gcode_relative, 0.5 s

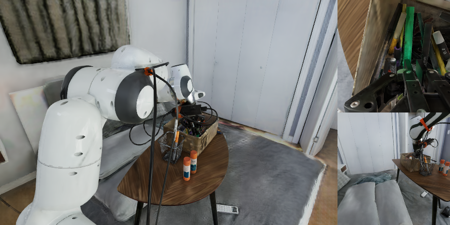R 667 29 69, 8 -25 -96, -29 92 -26, 13. Camera -55 -319 603, 72 51 -47, 57 -82 -2

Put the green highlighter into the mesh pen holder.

G91 G1 X7.8 Y-1.1 Z-8.1 A0.1 B-0.3 C0.0 S13.7
